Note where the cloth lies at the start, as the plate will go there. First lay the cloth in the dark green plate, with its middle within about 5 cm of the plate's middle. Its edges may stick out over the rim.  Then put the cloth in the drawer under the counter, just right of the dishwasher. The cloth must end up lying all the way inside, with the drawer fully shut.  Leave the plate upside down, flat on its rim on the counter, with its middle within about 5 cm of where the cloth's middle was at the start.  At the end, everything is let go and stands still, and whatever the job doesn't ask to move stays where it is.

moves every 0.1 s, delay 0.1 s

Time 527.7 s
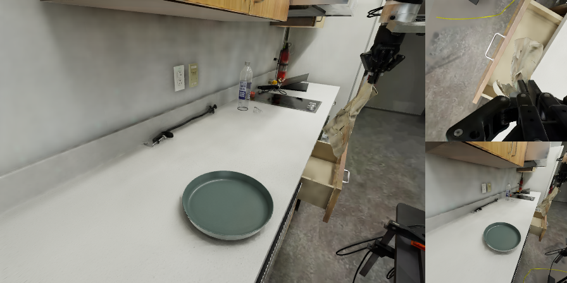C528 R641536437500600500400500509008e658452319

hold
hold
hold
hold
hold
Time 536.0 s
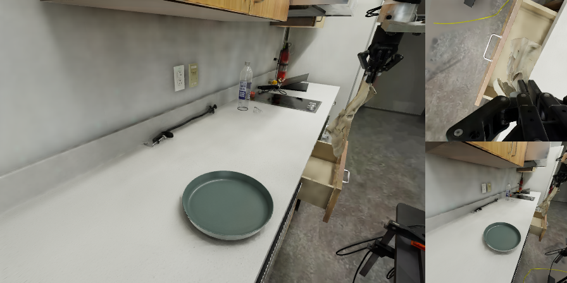C528 R637536437499600500403499523008e658452320

R479518502500521499492
R484527502500518499492
R487534501500515499492
R491542500500511499492
R493548499500508499492
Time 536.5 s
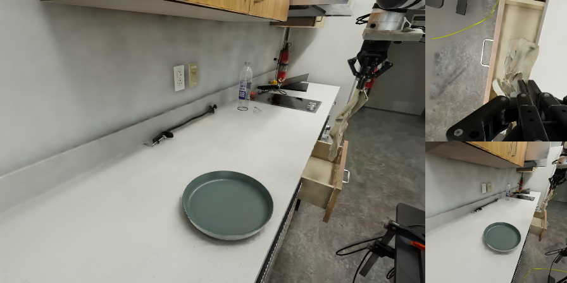C528 R632544438499600501409499541008e655453322

R494537498499505499492
R495538498499504499492
R495540499500503500492
R496533499500503500492
R497538498
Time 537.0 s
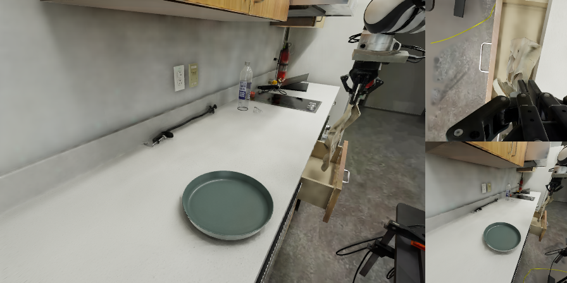C528 R631559438500600500410500544008e651455326

R498542498
R498535498
R498539498
R498542499
R498534499
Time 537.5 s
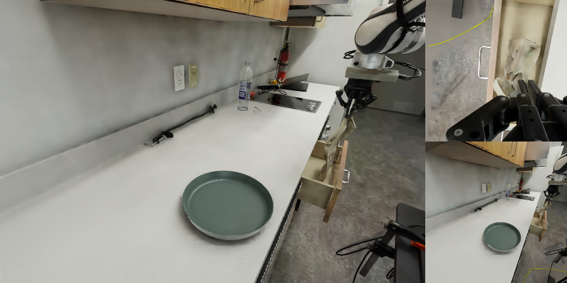C528 R631571438500600500411500545008e647456330

R498539499
R498542500
R499535499
R500539501500498499492
R501542503
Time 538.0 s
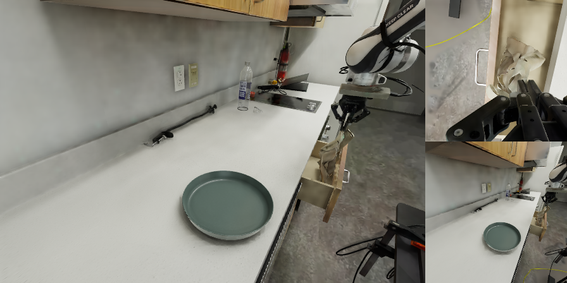C528 R631585439500600500411500545008e642460336

R500535503
R503540505499496500492
R506546508499494499492
R508541508499495499492
R508543514499494499492
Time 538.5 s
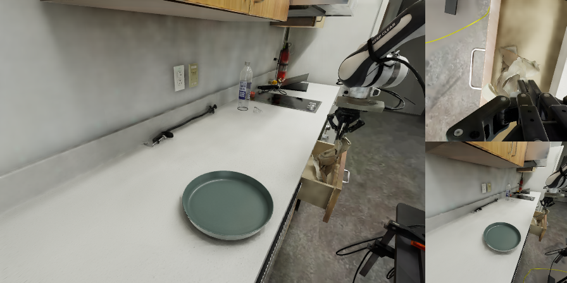C528 R632596441499600501409499541008e639464342

R506543520499492499492
R504539519499493499492
R506544521499491499492
R506545525499490499493
R504535523500491499493
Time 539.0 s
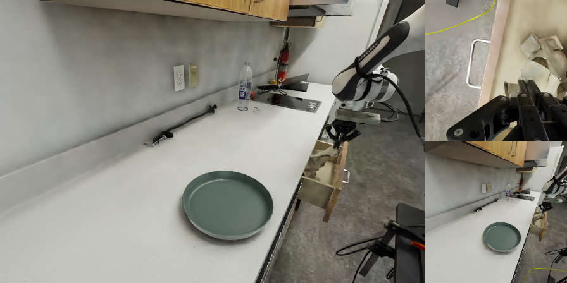C528 R635609446500600500405500532007e636472351

R506535525500491500493
R506536528500490500493
R504528524500491500493
R506529525500491500493
R506527524500491500493
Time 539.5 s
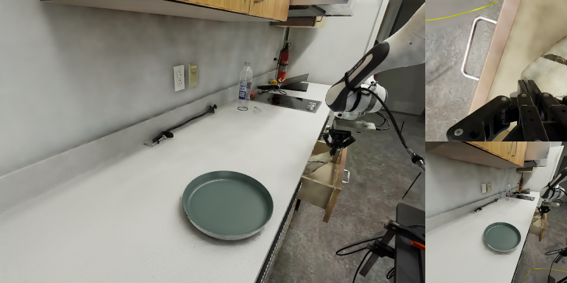C528 R639620453501600500403501522007e636481361

R505526523500492501493
R502520518500494501493
R501518516500494501493
R500515515500494501493
R500514514500495501493
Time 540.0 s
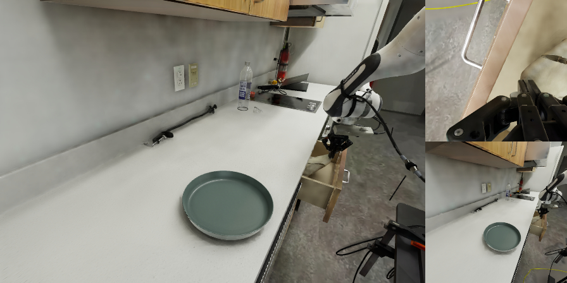C528 R643626459500600500401500514007e637488366

R500513512500496500493
R499513510500496500493
R498512509500496500493
R498511509500496501493
R499511509500496501493
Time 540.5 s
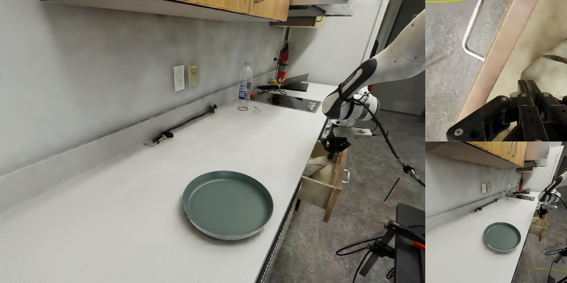C528 R644629462501600500401501511007e638491369

R499509508500497501493
R498507506
R496505504
R495504503
R494504502
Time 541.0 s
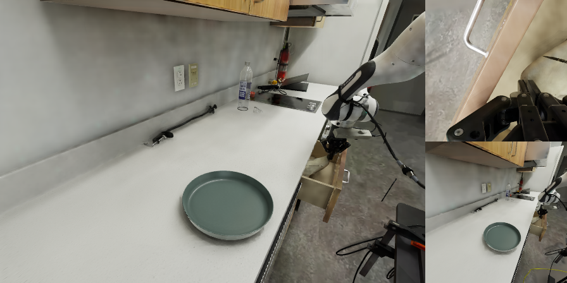C528 R645631463500600500400500509007e639493370

R496503502
R498503501
hold
hold
hold
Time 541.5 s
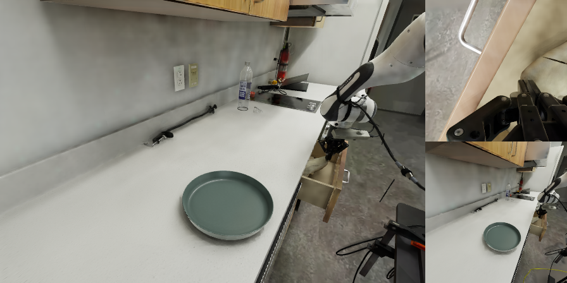C528 R644632464500600500400500508007e638494371

hold
hold
R499499499
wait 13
R500499499500500500519
R500499499500500500519
R500499499500500500518
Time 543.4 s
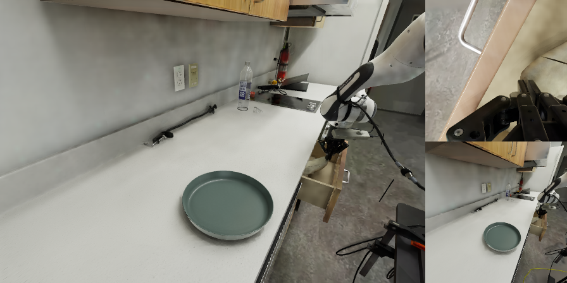C528 R643632464500600500400500508021e639494371

R500499499500500500509
hold
hold
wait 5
R502477497
R504454496
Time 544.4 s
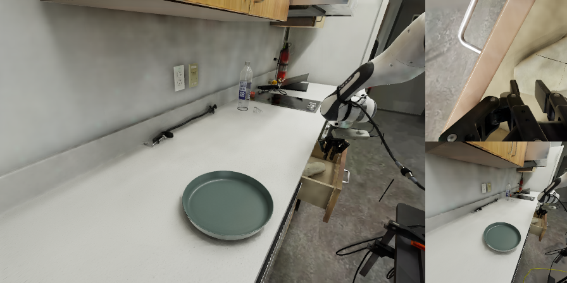C528 R643630464499600500400499508026e639491368

R507433494
R510421492
R510441490
R509466489
R508490489499499497500
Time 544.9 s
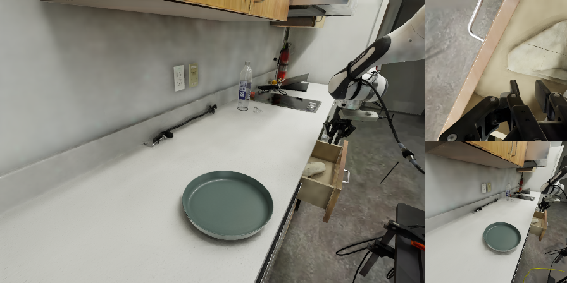C528 R644607464496600501400496509026e640482363

R508504491499499496500
R506506495499499496500
R504503501501500497500
R502499506
R501498508
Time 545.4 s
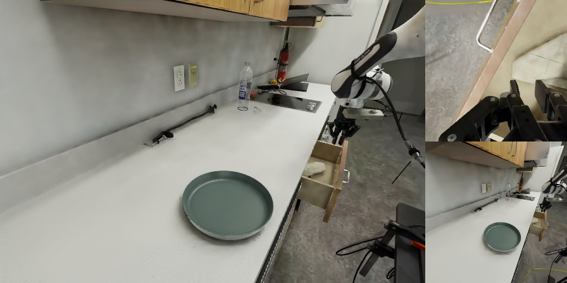C528 R645609461500600499400500507026e641480361

R501499507
R500500505
R500500504
R500500503
R500501502
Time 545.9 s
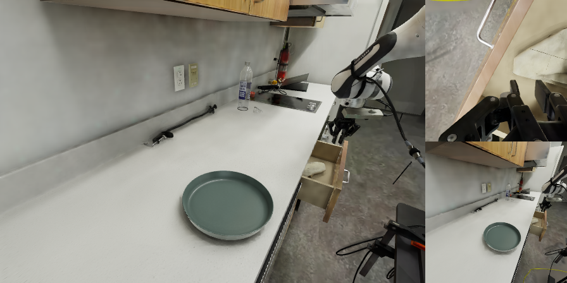C528 R646608462500600500400500508026e640480361

R499501502
R499501502
R499501502
R500501502
R500501502
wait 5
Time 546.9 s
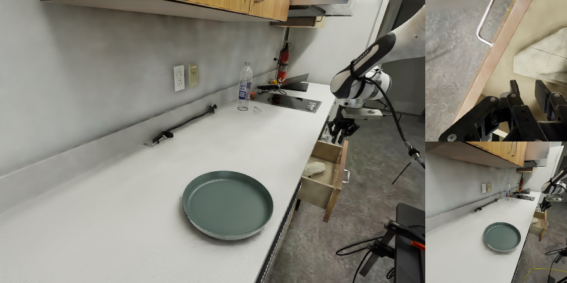C528 R646609462500600501400500508026e641480361

hold
R507501487501506505494
R515503474502512509494
R516503471503512510500
R518501461504514513494
R515497455505515515494
R509494458505511514500
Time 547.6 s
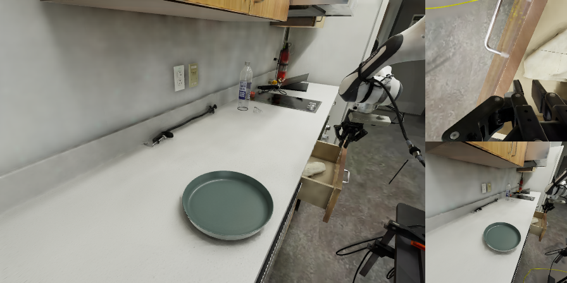C528 R654613455491599504404490527013e646477360

R511493454505512514494
R512493452506513515494
R509493458506511513500
R512497456506512513494
R513501456507513515494
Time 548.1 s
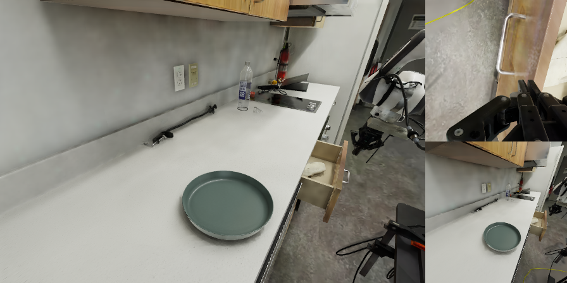C528 R660614444478597511412475541006e653472356

R510514460509511516494
R509525465510509517500
R505520475508506512500
R501527485508503510500
R494534494508500510500
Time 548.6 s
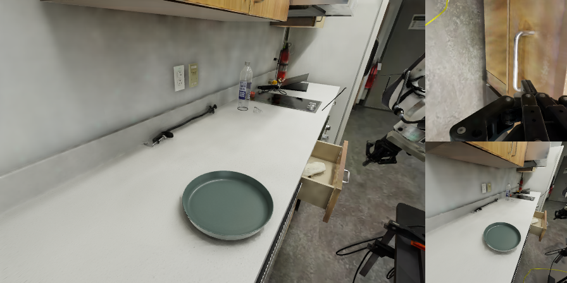C528 R664623434462589524426455549000e662473357

R490539498509499511500
R492533501507499509500
R494530505507499508500
R495525507507499507500
R494522508507499507500
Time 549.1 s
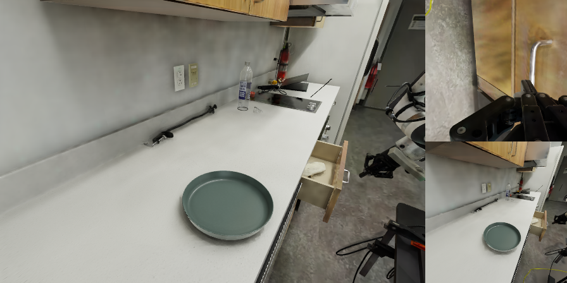C528 R663635433453584528430445546000e667480364

R494519507507500507500
R495516506506500506500
R496513505506500505500
R496510505506500504500
R496508504505500504500
